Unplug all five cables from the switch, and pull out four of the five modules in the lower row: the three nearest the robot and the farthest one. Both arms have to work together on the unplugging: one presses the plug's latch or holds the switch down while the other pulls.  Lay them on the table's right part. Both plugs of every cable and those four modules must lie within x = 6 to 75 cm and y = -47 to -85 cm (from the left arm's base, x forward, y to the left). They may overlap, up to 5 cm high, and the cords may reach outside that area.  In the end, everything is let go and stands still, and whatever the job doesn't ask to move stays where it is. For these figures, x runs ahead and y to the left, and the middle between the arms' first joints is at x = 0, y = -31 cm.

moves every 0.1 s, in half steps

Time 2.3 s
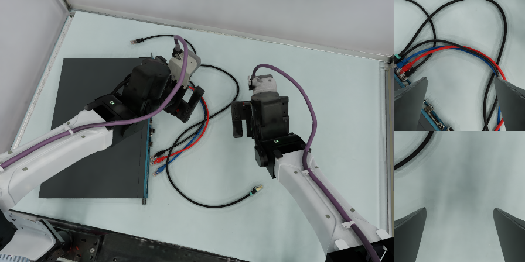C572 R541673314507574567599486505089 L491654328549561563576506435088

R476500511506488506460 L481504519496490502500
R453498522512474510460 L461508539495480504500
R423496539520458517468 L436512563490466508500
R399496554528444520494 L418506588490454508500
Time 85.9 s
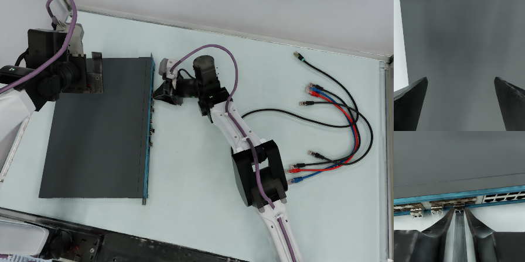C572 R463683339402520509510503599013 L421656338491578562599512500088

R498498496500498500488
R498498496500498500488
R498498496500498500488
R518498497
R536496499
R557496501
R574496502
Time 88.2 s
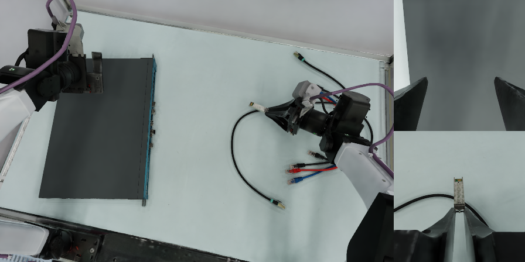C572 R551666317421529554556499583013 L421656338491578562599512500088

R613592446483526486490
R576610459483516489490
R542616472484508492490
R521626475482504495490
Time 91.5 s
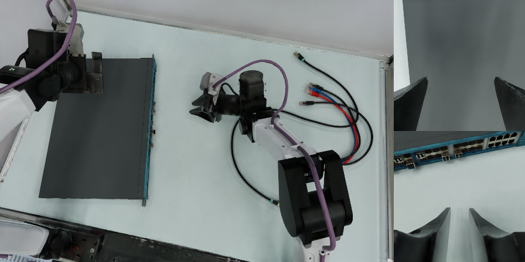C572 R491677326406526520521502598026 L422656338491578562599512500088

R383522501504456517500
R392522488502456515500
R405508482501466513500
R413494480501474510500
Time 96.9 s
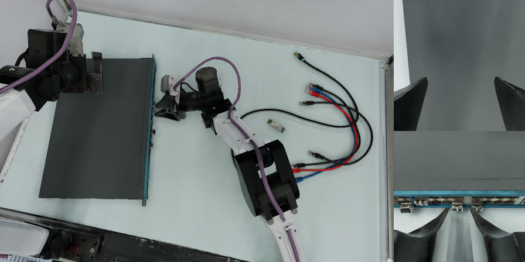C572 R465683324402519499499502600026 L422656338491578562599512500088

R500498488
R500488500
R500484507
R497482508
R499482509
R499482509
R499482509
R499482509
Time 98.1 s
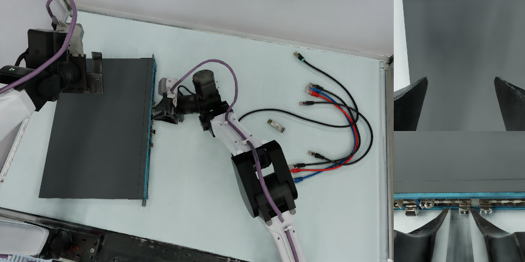C572 R464684323402520498499505600027 L422656338491578562599512500088

R502486508
R505488508
R505488508
R505488508
R503490507
R505490508
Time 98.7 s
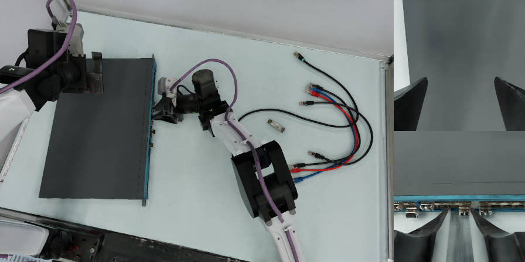C572 R463683323402520498499504600027 L422656338491578562599512500088

R504492505
R507500504
R505508503
R506512502
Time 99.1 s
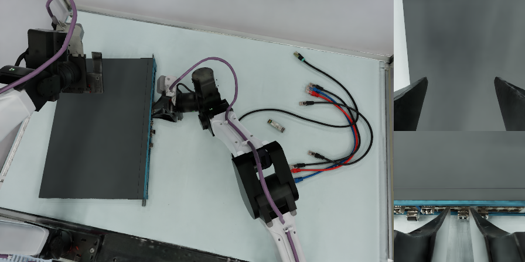C572 R463681323402519499499503600027 L422656338491578562599512500088

R506512502
R506512502
R506512502
R504512500
R503512499
R503512499
R501512498
R506514499
R506516499
R507516500
R506518502
R506518502
R506518502
R506518502
R506518502
R506518502
R506516502
R504516500
R501512498
R499504497
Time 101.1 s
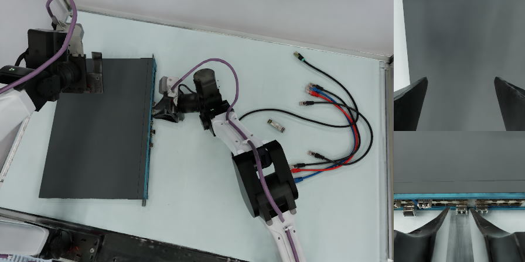C572 R464683324402519499500504600027 L422656338491578562599512500088

hold
R498496499
R498496499
R498496499
R498496499
R498496499
R498496499
R498496499
hold
hold
R498496499
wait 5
R500496504500500500474
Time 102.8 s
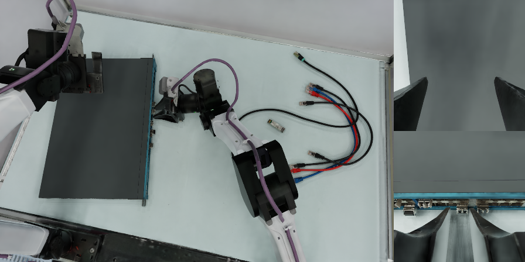C572 R464683324402519499499503600021 L422656338491578562599512500088

R500496507500500500474
R520496506500500500485
R539496501499498502488
R559496500499498502488
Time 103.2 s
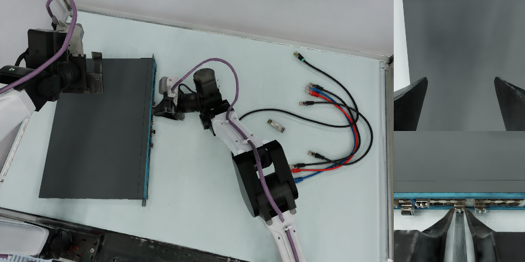C572 R465683324402520499499501600013 L422656338491578562599512500088

R581496500497498501488
R598494499
R595492499
R602472496498516496490
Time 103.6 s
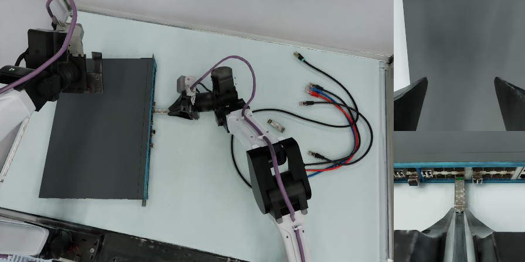C572 R477684325402519499499504600013 L422656338491578562599512500088

R615450498500530493490
R634428491501542491490
R645412500509552489490
R660430491510554488490
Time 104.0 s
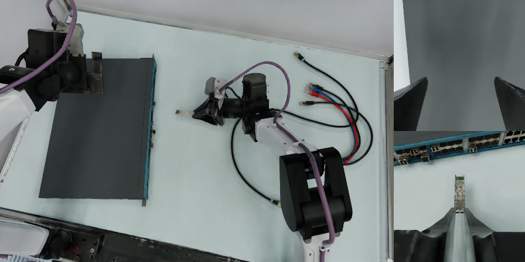C572 R498677320404524515517507598013 L422656338491578562599512500088

R672456479507552485490
R678484467502550485490
R682500457500546486490
R682506450501544484490
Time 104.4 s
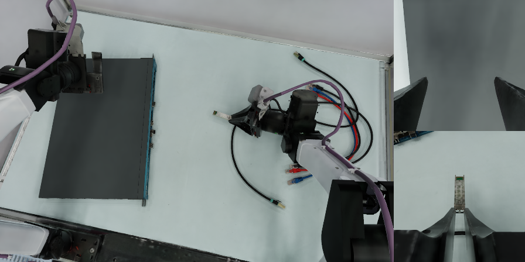C572 R526673314412529538542506591013 L422656338491578562599512500088

R679504446499540483490
R671508443497540482490
R665514439495538482490
R622542447494526487490
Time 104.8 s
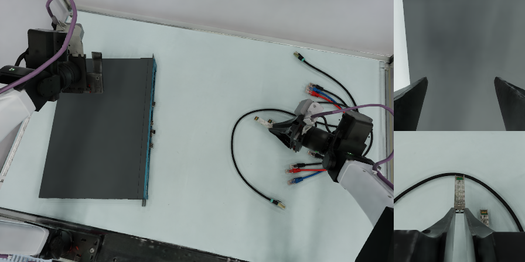C572 R554672307425534557561503579013 L422656338491578562599512500088

R584566458494512491490
R543578470494502494490
R518584476494498498490
R504564479493498500490
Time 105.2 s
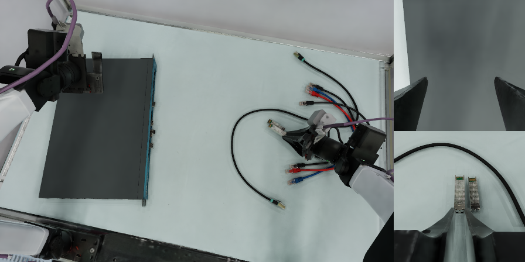C572 R563680304428537559564501577013 L422656338491578562599512500088

R502540482
R500520488
R501516491
R501516491
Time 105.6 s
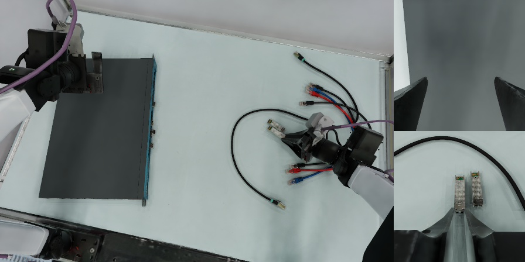C572 R563681304428538559564501577013 L422656338491578562599512500088

R501516491
R499516490
R498514492
R498508496
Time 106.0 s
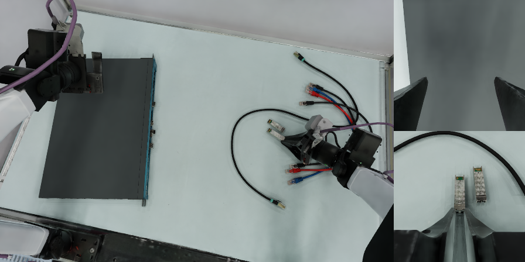C572 R563683303428538559564503577013 L422656338491578562599512500088

hold
hold
hold
hold
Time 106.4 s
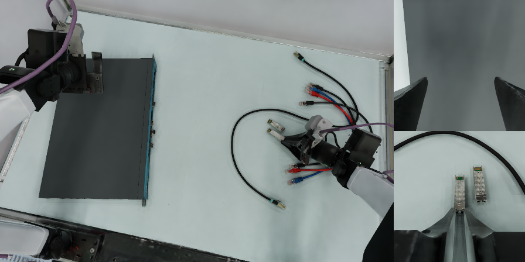C572 R563684303428538559564502577013 L422656338491578562599512500088

hold
R502470497501498503515
R506444494501498503515
R464424496501492503514
R421406504505484503500
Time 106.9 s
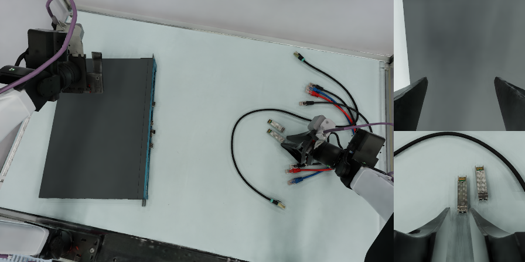C572 R562680302427537558563503577027 L422656338491578562599512500088

R365418514508474505500
R321448513504468509500
R307476512501468513500
R311488514500472512500
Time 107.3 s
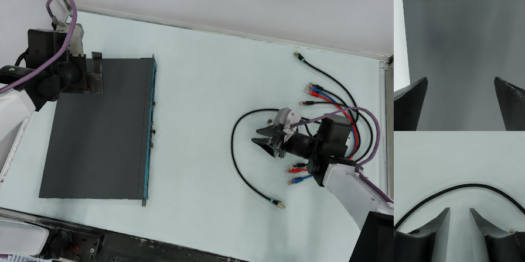C572 R535672303416532543546502589027 L422656338491578562599512500088

R320490525502474511500
R323494532501478510500
R323492539504478509500
R324484544508478510500
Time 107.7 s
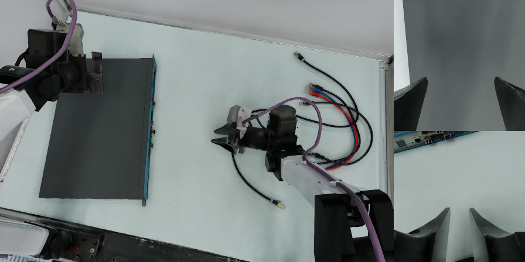C572 R506674303407527524527505596027 L422656338491578562599512500088

R340498543510474511500
R354516535506472509500
R377534526504470509500
R387538513501464510500
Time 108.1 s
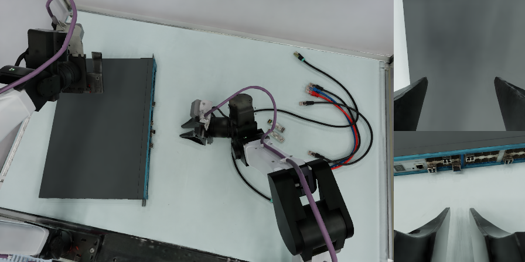C572 R484680307403522509509503600027 L422656338491578562599512500088

R401526506502474508500
R411512502501484506500
R424498496501494503500
R428488501
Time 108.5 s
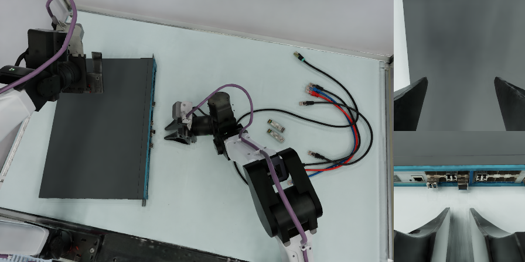C572 R474684307402519498499503600027 L422656338491578562599512500088

R439490506
R449494513500506500500
R465494518501510498500
R475492520501510498500
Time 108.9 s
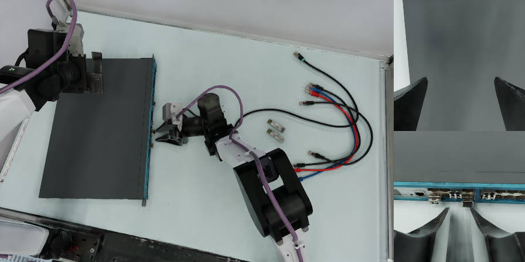C572 R467684305402518495496503600027 L422656338491578562599512500088

R483492520501510498500
R484492518501510498500
R484492518501510498500
R485492516501510498500
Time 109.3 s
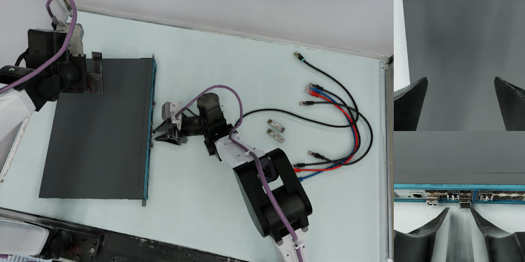C572 R466684306402519497498503600027 L422656338491578562599512500088

R486494515501508498500
R489496510
R494498506
hold
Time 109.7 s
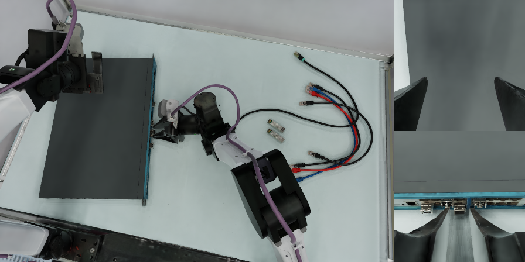C572 R465683308402519500501503600027 L422656338491578562599512500088

hold
hold
hold
R499500497500498500474
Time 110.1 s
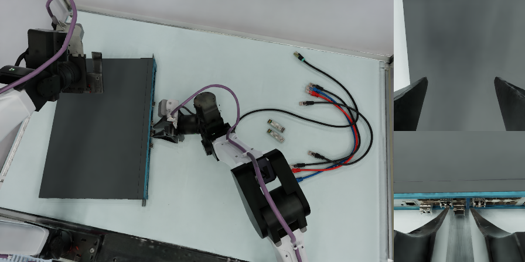C572 R465683308402519500501503600022 L422656338491578562599512500088

R499500497500498500474
R518500497500498500484
R539502499502498501488
R560502498500498500488
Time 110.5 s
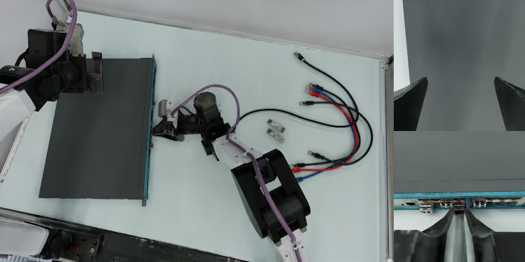C572 R465683308402519500501502600013 L422656338491578562599512500088

R575502494500498500488
R596502495
R608500495494498498490
R616482496494512494490
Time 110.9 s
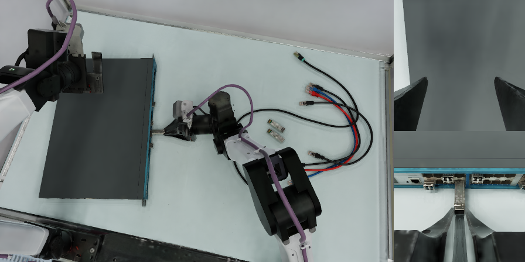C572 R475684308402518499499501600013 L422656338491578562599512500088

R625460494494526491490
R645436493498540489490
R651414497502546489490
R664426493506548487490
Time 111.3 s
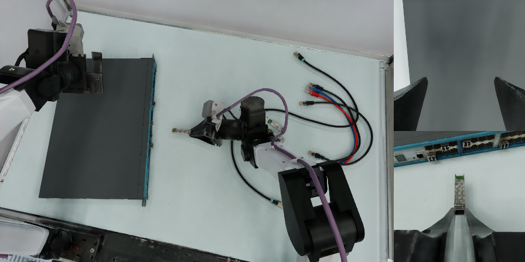C572 R496678306404523517519506598013 L422656338491578562599512500088

R673448485504548486490
R684480473500544486490
R687498463495542485490
R686502458495540485490
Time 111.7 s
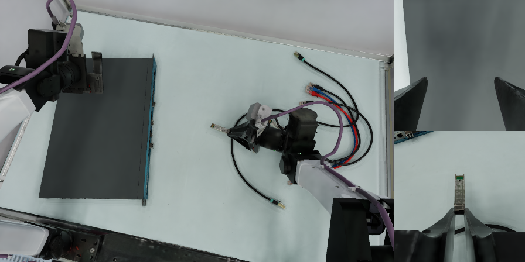C572 R525674305413529540543505590013 L422656338491578562599512500088

R684500454495538485490
R673502452495534485490
R664508448495532485490
R618534449494520491490
